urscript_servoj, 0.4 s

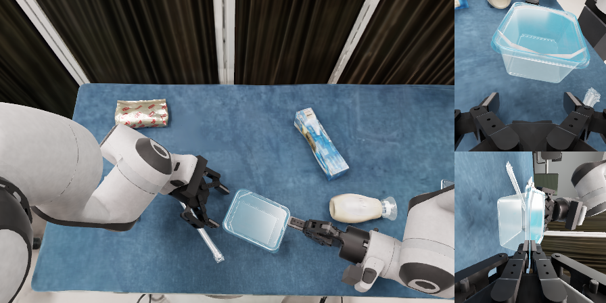R joints -26 28 -6 -155 83 97 43, 328 -186 77, 40 90 -16, 8 14 99, 2. L joints 2 28 -19 -136 -60 134 96, 377 -7 33, -30 -68 -67, -95 28 15, 85. Camera 181 -35 855, 39 1 -92, -1 -100 -2
servoj([-0.4547, 0.4949, -0.1104, -2.7036, 1.4408, 1.6872, 0.7469]) # right
rq_move(248) # right
servoj([0.0430, 0.4861, -0.3308, -2.3650, -1.0468, 2.3356, 1.6771]) # left
rq_move(0) # left

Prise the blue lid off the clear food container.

servoj([-0.4923, 0.4741, -0.0865, -2.7100, 1.4339, 1.6801, 0.7406]) # right
rq_move(255) # right
servoj([0.0430, 0.4861, -0.3308, -2.3647, -1.0468, 2.3391, 1.6855]) # left
